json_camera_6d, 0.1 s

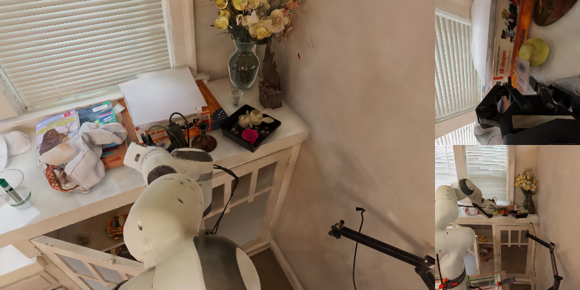R -220 16 950, -28 -19 94, 36 89 29, 54. Camera 749, 0 -69 -72
{"arm": {"position": [-0.220, 0.016, 0.950], "rotation": [0.889, -0.420, 0.184, 0.361, 0.888, 0.287], "gripper": 0.054}}

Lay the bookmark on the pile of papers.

{"arm": {"position": [-0.220, 0.016, 0.949], "rotation": [0.888, -0.421, 0.185, 0.361, 0.887, 0.287], "gripper": 0.050}}
